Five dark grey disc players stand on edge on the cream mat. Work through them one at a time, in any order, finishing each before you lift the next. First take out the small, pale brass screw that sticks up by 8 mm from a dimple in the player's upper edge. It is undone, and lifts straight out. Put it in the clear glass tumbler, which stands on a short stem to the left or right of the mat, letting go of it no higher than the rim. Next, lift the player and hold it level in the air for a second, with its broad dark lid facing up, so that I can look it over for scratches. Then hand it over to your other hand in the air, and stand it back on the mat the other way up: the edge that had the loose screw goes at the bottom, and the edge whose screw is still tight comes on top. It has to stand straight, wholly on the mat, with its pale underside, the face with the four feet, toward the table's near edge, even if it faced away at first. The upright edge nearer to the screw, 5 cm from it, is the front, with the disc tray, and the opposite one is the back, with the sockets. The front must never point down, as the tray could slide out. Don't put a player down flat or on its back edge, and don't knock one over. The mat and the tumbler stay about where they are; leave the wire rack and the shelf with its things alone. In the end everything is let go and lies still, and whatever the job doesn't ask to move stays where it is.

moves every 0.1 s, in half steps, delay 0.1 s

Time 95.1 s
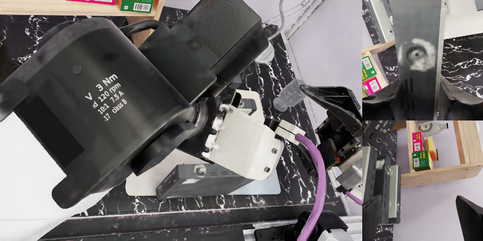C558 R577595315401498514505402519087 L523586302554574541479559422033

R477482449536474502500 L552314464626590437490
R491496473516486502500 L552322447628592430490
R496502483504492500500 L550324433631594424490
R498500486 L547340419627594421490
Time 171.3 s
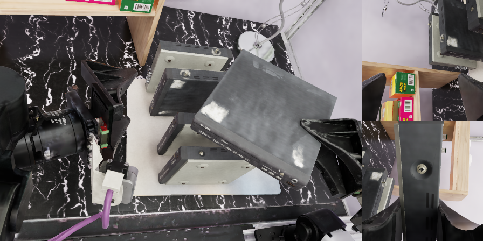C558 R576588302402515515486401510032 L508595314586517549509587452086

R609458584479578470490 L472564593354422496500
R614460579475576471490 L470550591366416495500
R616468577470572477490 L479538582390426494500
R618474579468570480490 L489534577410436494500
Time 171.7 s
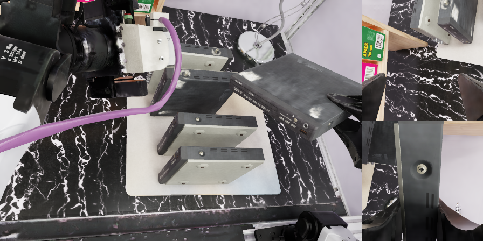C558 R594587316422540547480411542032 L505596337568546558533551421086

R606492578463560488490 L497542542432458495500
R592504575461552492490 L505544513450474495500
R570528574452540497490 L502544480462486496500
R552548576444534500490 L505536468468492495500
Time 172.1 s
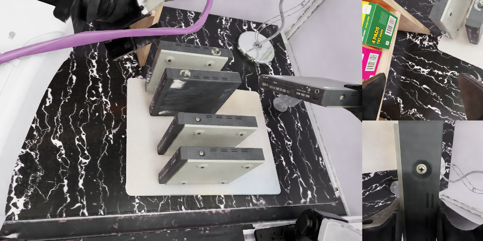C558 R611593328444564552491433574032 L504596350556556561550536421086

R520576573432522499490 L505532468472496495500
R495600568424512496490 L507532469472498495500
R468602553430500492490 L507532469472498495500
R452596537439490491490 L507532469472498495500
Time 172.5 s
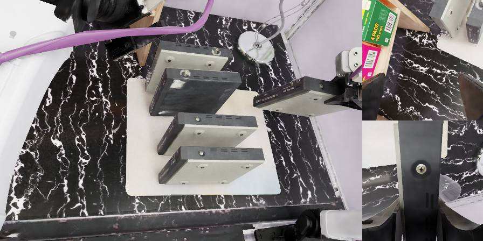C558 R615611339451584523498472596032 L503597350555557561551534421086

R456558515463490492490 L507532471474500495500
R467526504478492496490 L507530475478500498500
R483494494494498499490 L506524481484502498500
R491476493 L506512485490502499500
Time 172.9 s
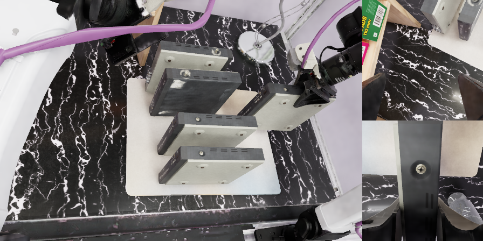C558 R609626344455590498490498599032 L504600348555561557553527420086

R495470491 L503504492
R493470491 L502498496
R493472489502502504490 L502496500
R493474487 L502496502
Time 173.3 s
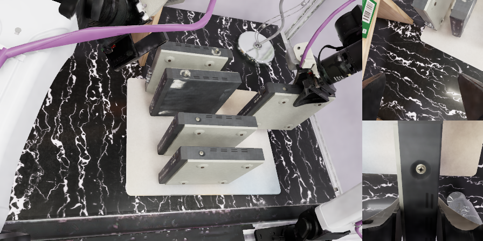C558 R609626345456590498490497599032 L504601346555563554553523418086

R493478487 L502496502
R493482489 L500496502
R493486491 L500496502
R493486493
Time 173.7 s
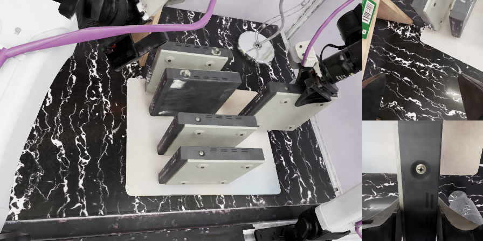C558 R609624344456590498491498600032 L505601346556563554553523418086

R492488495
R494490495
R494492495
R496496498
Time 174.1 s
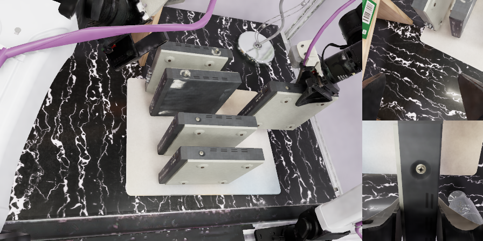C558 R609623344456590499491497600032 L505601346556563554553523418086

hold
hold
hold
hold
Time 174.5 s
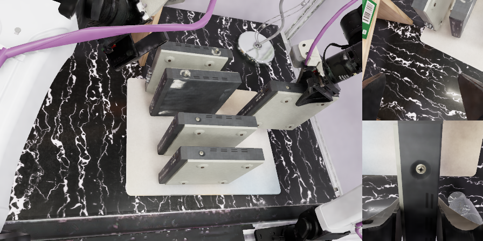C558 R608622343455589499491497600032 L505601346556563554553523418086

R487506505499506508490
R475508509500512514490
R441518506502512514490
R411528504505510511490
R403538503508504501490
R410542510510502497490
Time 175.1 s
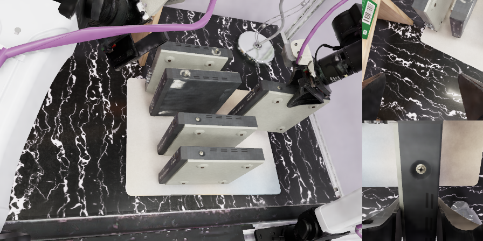C558 R600624342452588499494498600032 L505601346556563554553524418086

R436548515511502495490
R456556515511500493490
R477554522511502493490
R493548523511502493490
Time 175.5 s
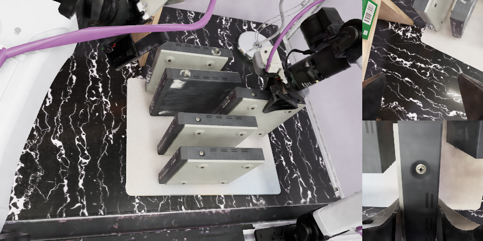C558 R588630338452588496490499600032 L505601346556563554553524418086

R505540525511504493490
R512538523511504493490
R514536520509504491490
R514532518507504491490
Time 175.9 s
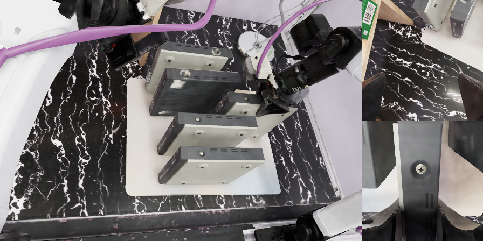C558 R587634338452588496490499600032 L505601346556563554553524418086

R514526518507504491490
R514524518507504491490
R514524518507502491514
R514526516505502490513
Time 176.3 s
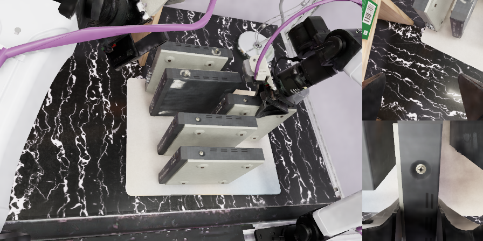C558 R587635338453588496491500600032 L505601346556563554553524418086

R517522508501502490512
R520524500497502488500
R523496496496502485500
R525468495496502485500
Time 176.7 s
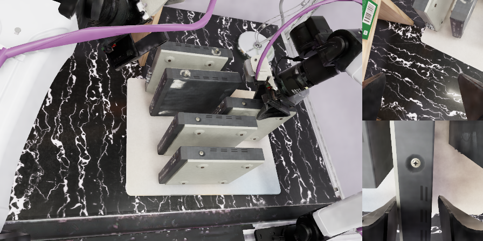C558 R588634338453588497491499600044 L505601346556563554553524418086

R520432500496514485500
R516418504494526485500
R483428522499546488500
R451444541503564488500
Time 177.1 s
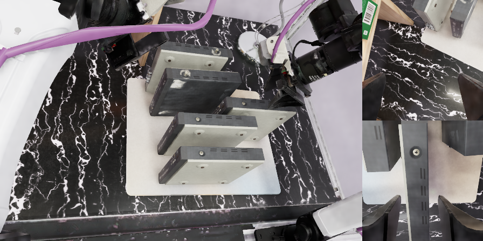C558 R587618339452588503497495600044 L505601346556563554553524418086

R401476562507582495500
R368494582510598501500
R338512601512610515500
R320516615515618526500
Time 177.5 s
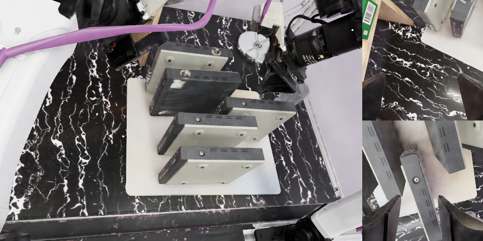C558 R570607339452586519525493597044 L505601346556563554553524418086

R328528604515604528522
R337534589513586528522
R389552574508562515516
R432564565504542504500
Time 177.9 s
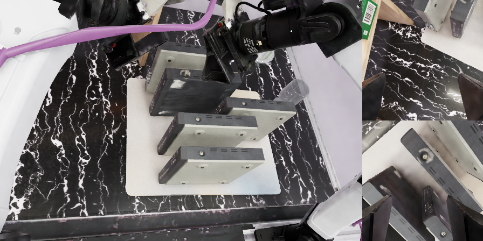C558 R544609343453581536559497581065 L505601346556563554553524418086

R469554563506530499500
R483542559510522497500
R490532557512518497500
R492530557513516495500
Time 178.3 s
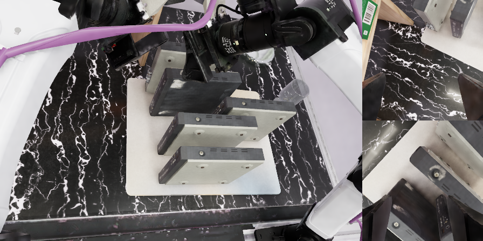C558 R539612344455581537566502575066 L505601346556563554553524418086

R494532556513514493500
R494532554513514493500
R495530550513512495500
R496520540510510497500
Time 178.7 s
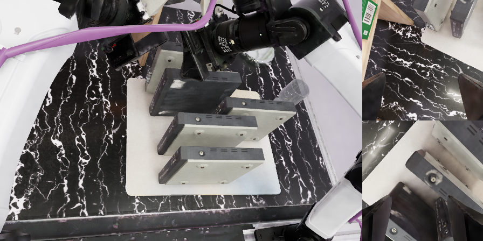C558 R538614347457581540568500574066 L505601346556563554553524418086

R497510526508506499500
R500506516506504499500
R503506506
R504506500
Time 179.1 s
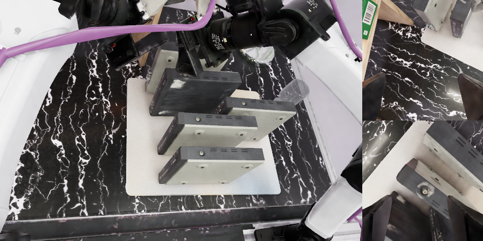C558 R537615351459579545570496571066 L505601346556563554553524418086

R504504498
hold
hold
R500498496
R500498496
R500498496
R500498496
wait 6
R506516497493500493460
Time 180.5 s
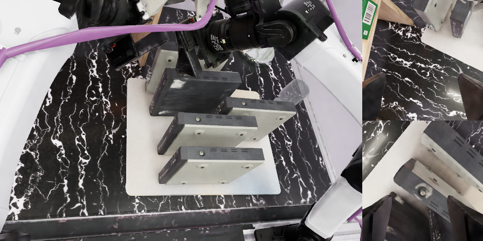C558 R537616351459579545570495571066 L505601346556563554553524418086

R510532497487502489460
R510542499485502486468
R506544505487502489494
R504538504491500491500
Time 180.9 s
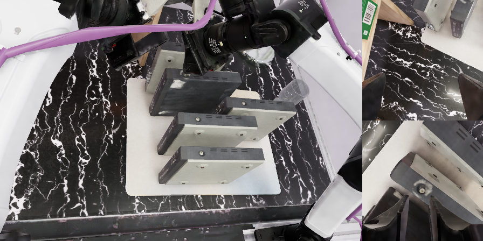C558 R539620351464583542570495571024 L505601346556563554553524418086

R502528504493500493500
R500524502494500495500
R500528502492500495500
R498524504494500495500
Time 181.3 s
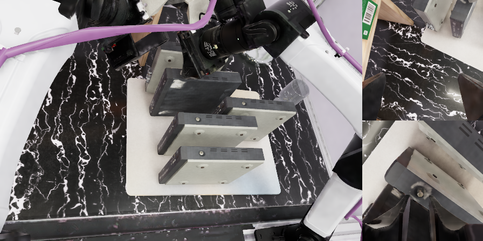C558 R539624351466586539571495571023 L505601346556563554553524418086

R498520502
R498514502
R498508502
R498510502
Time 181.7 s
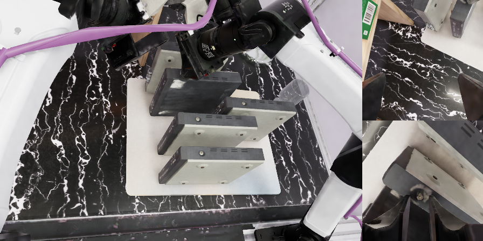C558 R539626351467586538571495571023 L505601346556563554553524418086

R498508502
R498508502498500500478
R498506502498500500478
R500506500498500500488
R500508500
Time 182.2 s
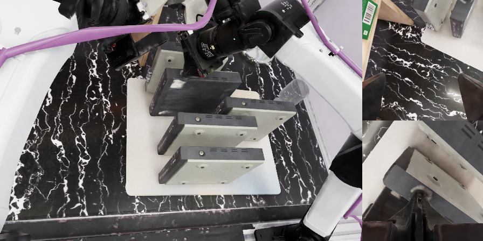C558 R539626351467586538571496571005 L505600346556563554553524418086

R500482500504500504500
R500456500507500509500
R502426500512502515497
R504396500518502522497
R538402502514512522497 L510500499498504498500
R572412502510520521497 L523502496494508495500
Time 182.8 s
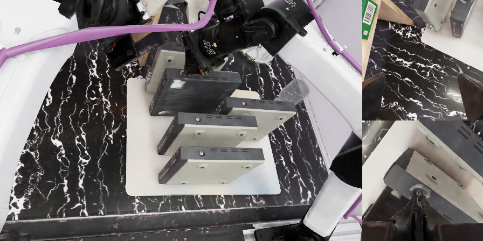C558 R539623352466585539571496570005 L505600346556563554553524418086

R627426512506536519497 L564504501487518491488
R665446522504548517497 L604510505479528488488
R682462530504556515497 L653534517471540487479
R683472534506558515497 L679560520463546486487
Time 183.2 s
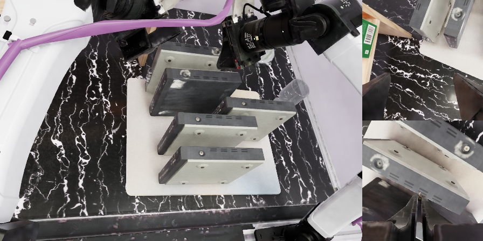C558 R560616355470584546583499556005 L514596348562560550545524414073

R679482534508558515497 L685580520461546488486
R677488534511558513497 L683584520465542490494
R677492534515558514497 L641600518472530499500
R677496538517556512497 L605614514477520508500
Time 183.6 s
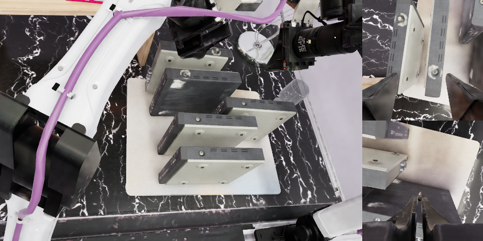C558 R592617360485584552597502525005 L544605354574561527524513404058

R680508548517554506497 L555606498477510512500
R680520562516550500497 L525586495481504512500
R662538582515538490497 L505556494485500508500
R648558599512526481497 L496536496489498505500
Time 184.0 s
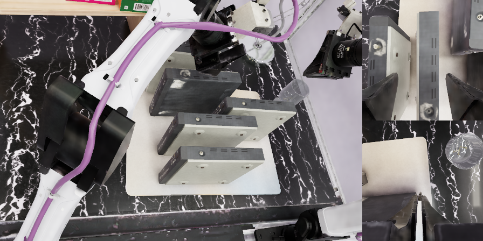C558 R623620366501582557600504493005 L555617355574565517517506402058

R595590585502510482497 L494532497491498505500
R555598564500502486497 L496532496491498505500
R522558539503496490497 L496534496491498505500
R508522521507496493497 L496534496491498505500
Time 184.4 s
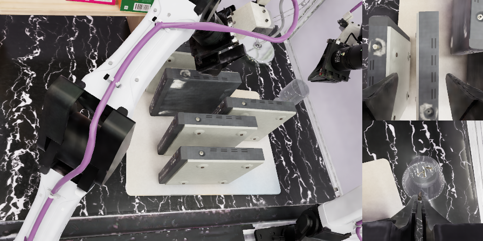C558 R638637376509585552599499484005 L555618355574566516517506402058

R506494515511498493497 L496528498491498505500
R503488512511498493497 L498516500
R503490508509498495497 L500508500
R501490506509498495497 L500508500
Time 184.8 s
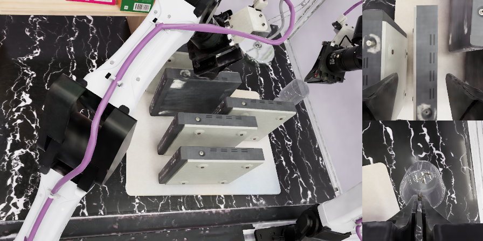C558 R639639378510585552599498485005 L554620354573567515517504402058

R504490504507500495497 L500508500
R502490504507498495497 L500508500
R502488504507500495497 L500504500
R504488502506500497497
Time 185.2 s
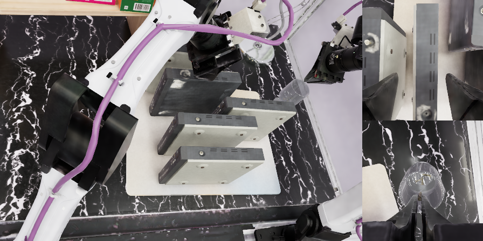C558 R639640378510584553599497485005 L554622354572568515518502402058

R502486502506500497497 L500494500
R500484502 L500492500
R500486500 L500492500
R498492500 L500494500
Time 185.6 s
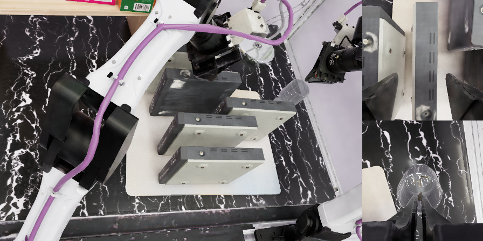C558 R640639378512583555599496485005 L554622354572568514518502402058

L500494500
R498504500 L500494500
R498506498 L500496500
R498506498
R498506498
R498506500
R498504500
R498504500
R498504500
R498504500
R498504500
R498504500
R498504500
R500520504 L496512500502500504500
R501534510502500500497 L494524501501500510500
R501560508 L492542501500500514500
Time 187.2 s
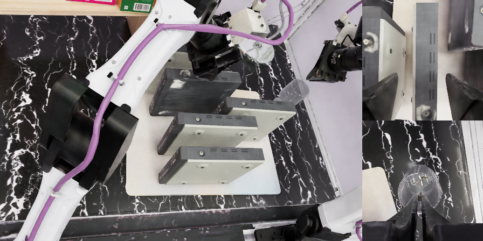C558 R639638378512582556599496485005 L554622354572568515518502402058

R501580508 L492556501500500518500
R501574506500500500497 L494576497498500522500
R501560508500500500497 L494590497495500524500
R502530514 L498588498494502519489
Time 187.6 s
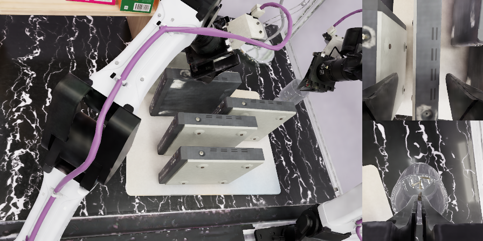C558 R639649376511584553599496485005 L553626354567573515519504402058

R502512514 L502582498494504515489
R503504512 L502566502497504512492
R501504508 L500554502497502510500
R501506506 L502542502497502508500
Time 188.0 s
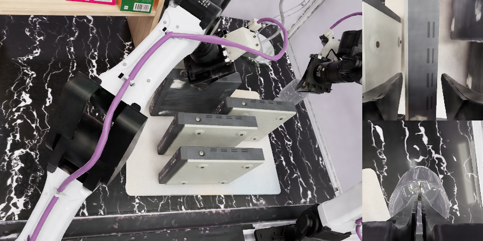C558 R639651377512583554599496485005 L553632353563577514518503402047

R501506506 L502538502497502506500
R502506504502500500514 L502538502497502506500
R500504502500500500511 L502536502
R499502494498500502509 L502534500496502504460
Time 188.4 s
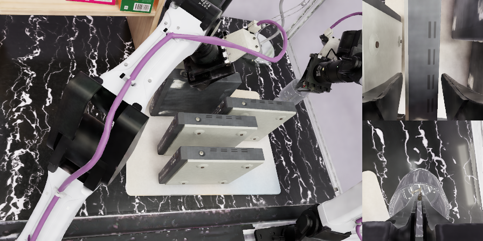C558 R639651378512583555599496485010 L553634354562577514518504402047

R499500490494500501500 L502526498496502502460
R491458491498496504500 L503494492500500496465
R483420492499490508500 L501476488503500494467
R457382489519466514500 L507458491507502491467
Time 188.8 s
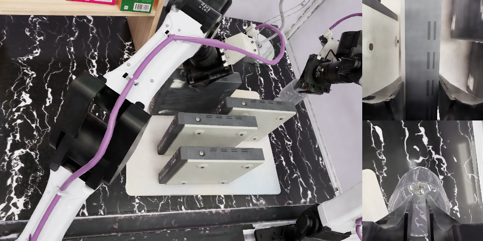C558 R639651377511584553599496485015 L553636353562578513517502402033

R433354487538444522500 L511440495511502487467
R404338457558418520500 L511414493512504481490
R388328435573402514500 L511388491513504475490
R373344430582390503505 L490378483505500472490
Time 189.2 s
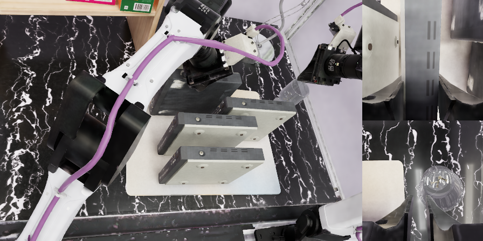C558 R630635374491575566599503510015 L553636353562578513517503402033

R364354439589384496505 L469368472498496468490
R361374442594384486529 L430346460494486467490
R362390439597386480525 L394326454494474467490
R363400429601390475540 L369308445495458471490
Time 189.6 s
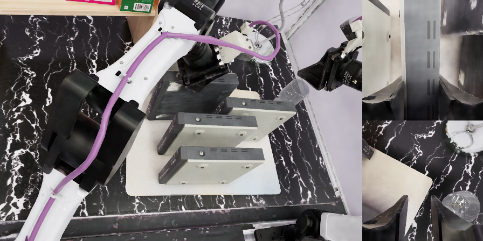C558 R613617363455547576582488556035 L548634350563577509521494402033

R372398422608394472526 L364300437497448473490
R378400416616400471536 L375302428492438467490
R385406409620406473521 L384316421484432462490
R390414401623412475513 L397340426475426453490
